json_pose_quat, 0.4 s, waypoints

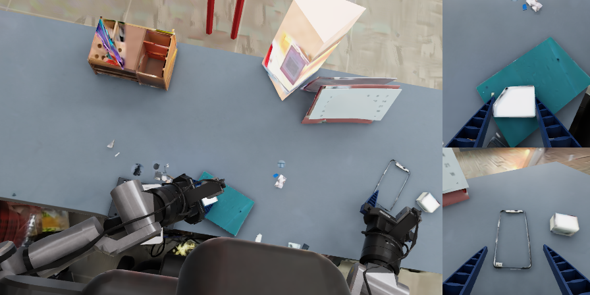R 309 -480 41, 79 -35 -50, -41 -91 0, 85. L 248 30 39, 32 -49 -81, -84 -54 0, 56. Camera 149 36 1037, 23 -3 -97, 16 -99 7
{"right": {"position": [0.309, -0.480, 0.041], "rotation": [0.104, 0.848, -0.180, 0.488], "gripper": 0.085}, "left": {"position": [0.248, 0.030, 0.039], "rotation": [0.147, 0.836, -0.454, 0.269], "gripper": 0.056}}

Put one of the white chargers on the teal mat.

{"right": {"position": [0.312, -0.549, 0.064], "rotation": [0.107, 0.880, -0.288, 0.362], "gripper": 0.086}, "left": {"position": [0.247, 0.030, 0.037], "rotation": [0.148, 0.837, -0.454, 0.269], "gripper": 0.038}}
